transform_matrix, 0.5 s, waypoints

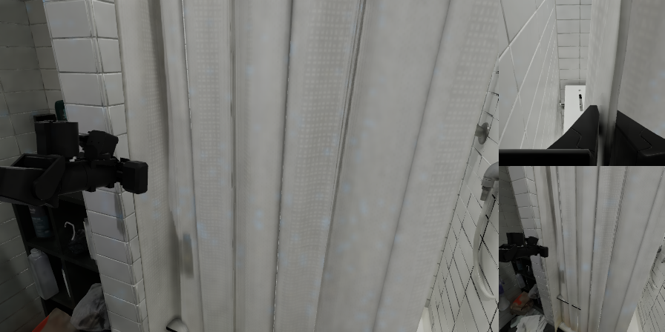R 328 426 245, 72 66 -20, 68 -74 1, 1. Camera 348 -258 481, 33 88 -34, 94 -35 0
matrix: 0.139 0.677 0.723 0.328 0.139 -0.736 0.663 0.426 0.980 0.009 -0.197 0.245; gripper: 0.001

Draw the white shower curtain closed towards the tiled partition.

matrix: 0.134 0.701 0.700 0.295 0.144 -0.713 0.687 0.458 0.980 0.009 -0.196 0.248; gripper: 0.000
